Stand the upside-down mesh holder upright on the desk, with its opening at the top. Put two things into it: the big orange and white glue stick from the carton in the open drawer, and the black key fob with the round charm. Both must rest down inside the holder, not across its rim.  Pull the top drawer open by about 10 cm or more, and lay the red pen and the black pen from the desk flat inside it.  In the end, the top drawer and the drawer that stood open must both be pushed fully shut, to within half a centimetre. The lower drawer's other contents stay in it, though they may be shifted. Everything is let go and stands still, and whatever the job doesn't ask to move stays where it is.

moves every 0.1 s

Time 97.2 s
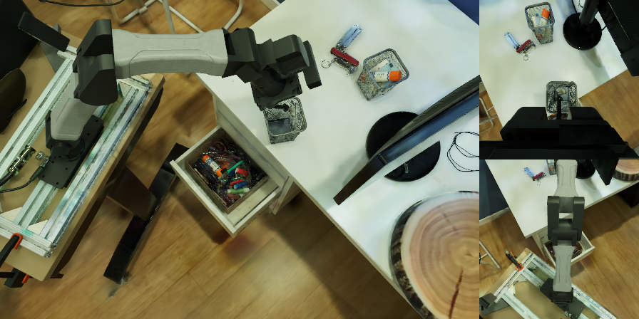C574 R520710347544589510520501402008

R501499502
R501498501
R501498501
R501498500
hold
R501499500
hold
R501499500
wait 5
R501510500499500503492
R501521500498499507492
R503531501497499509492
R501543501497499513492
R496547499496500515492
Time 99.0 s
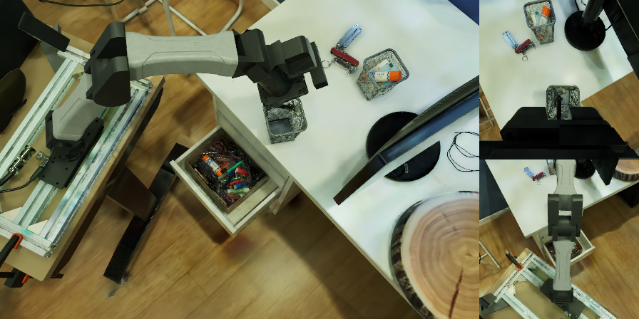C574 R523715349541591509521501402008

R494544498496500515492
R494537498497500513492
R494531497497500511492
R496528498497500510492
R498528498497500509492
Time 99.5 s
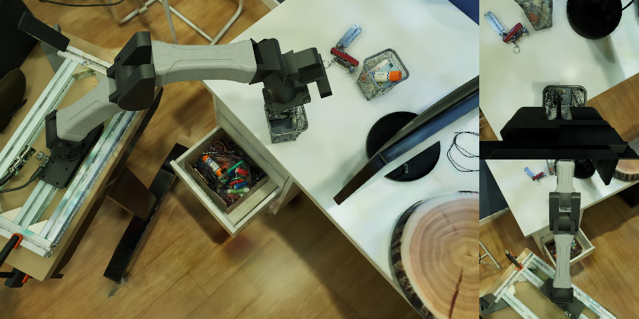C574 R525725349532594508521501402008

R497524498497500507492
R493519497498500507492
R491515496498500506514
R492513496498500505512
R493513496498500505512
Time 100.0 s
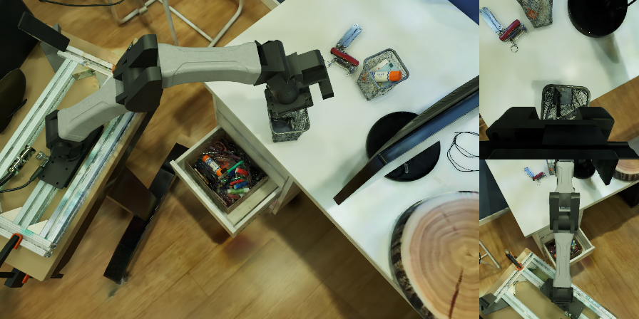C574 R525727350530595508521501402021

R493514496498500505500
R493513496498500505500
R494511496498500504500
R497506497
R504486499500500494500
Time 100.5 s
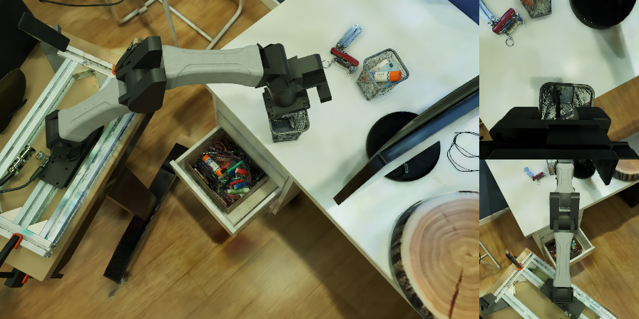C574 R524730349526596507521501402020

R510472500502500488500
R501458503506504486500
R492443506510508485500
R487438504517520488500
R487440501525530490500
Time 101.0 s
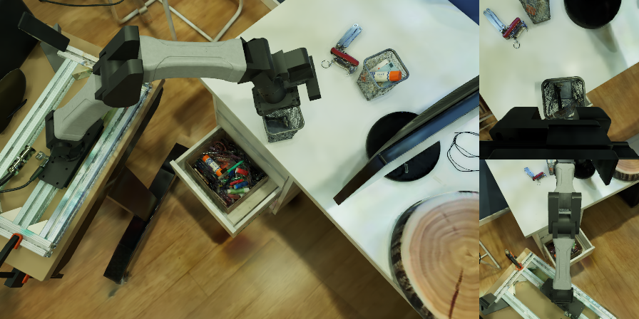C574 R517721350532594510513506401020

R480466491528539499500
R470491477529545508500
R467517471526548516506
R466530473525549519506
R472539479521546519507
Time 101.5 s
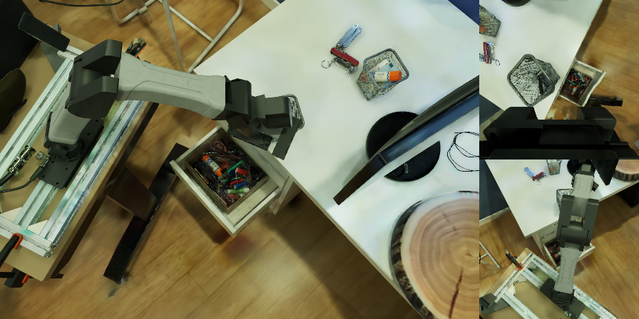C574 R502726338520596518455526415026

R478545482518543517500
R486555487513535514505
R488570491509527513500
R488580498506518511505
R490581502504511508500
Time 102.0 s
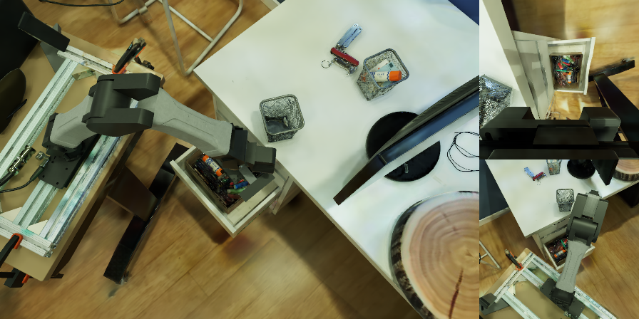C574 R492752333502597523422516439032

R496578505502506503506
R501576506501504499500
R502575506499501496500
R503576507498500495500
R506576509496497492500
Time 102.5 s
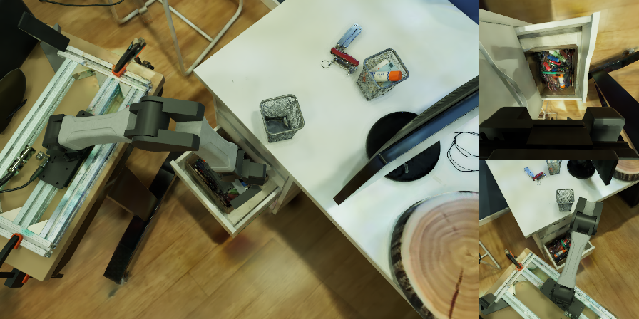C574 R485781335493597524420509441037

R511576508494496489500
R516575507493495485500
R520574506492494483500
R519567505492494483500
R518561505492494484500
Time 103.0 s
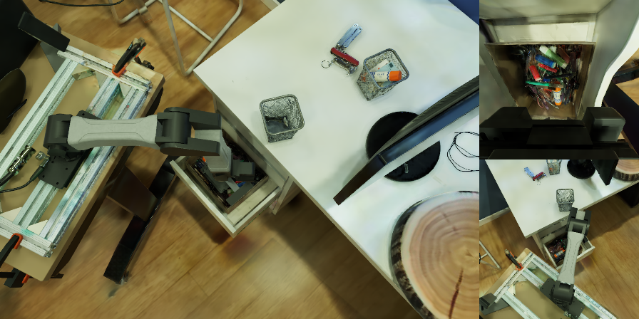C574 R479813340495598519425509434037

R516544504494495487500
R516532502495496488500
R518515499496498490500
R519506498497499491500
R519501497498499492500
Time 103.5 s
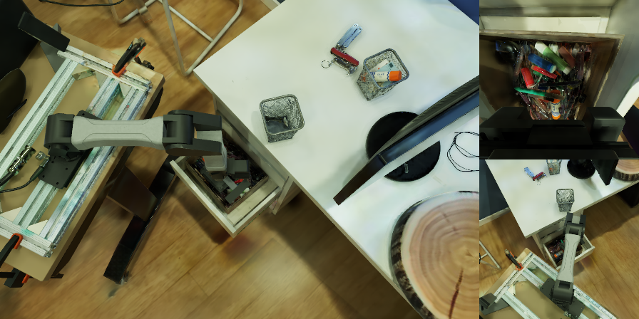C574 R478827342500599515429510431037

R517500498498499493500
R514500498498499494500
R512500498498499495500
R510499498498499496500
R508499499499500497500
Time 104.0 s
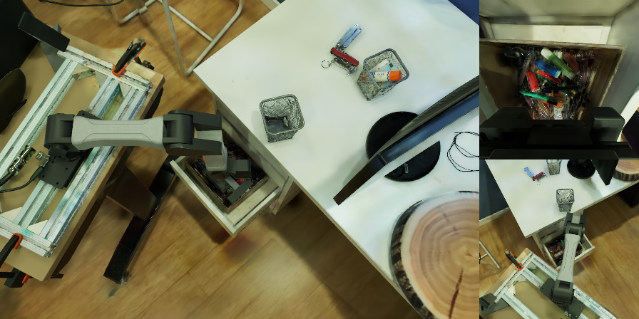C574 R481827341504599514430512430037

R505498499
R504498500
R502498500
R501498500
R501498500
R501498500
hold
R501498500
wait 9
R499501502
R498503503
R497506504
R496508505
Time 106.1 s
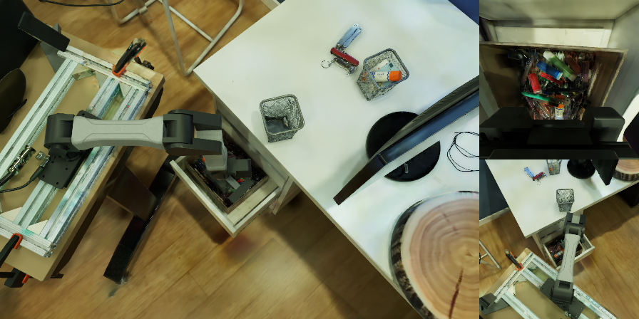C574 R482827341505599513430513430037

R495510506
R494513506
R493515506
R492517506
R491520505
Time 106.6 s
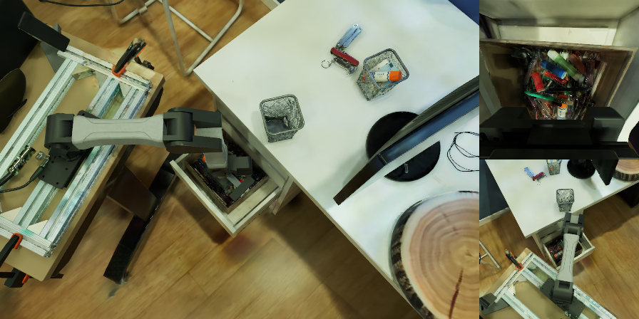C574 R483827343506599513431514429037

R489523504
R489524503
R489523503
R490522503
R490522503
